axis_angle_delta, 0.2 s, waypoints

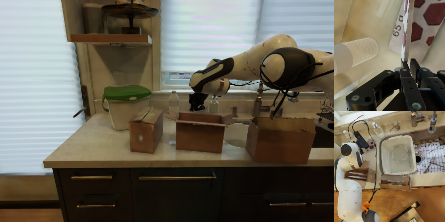R 832 -238 107, 53 -2 -85, -85 1 -53, 11. Camera 53 462 434, 79 -53 -30, -55 -83 0

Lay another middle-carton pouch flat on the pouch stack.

position: 0.0 -0.1 -0.8; rotation: 0.09 -0.14 0.99 0.5; gripper: 2.8
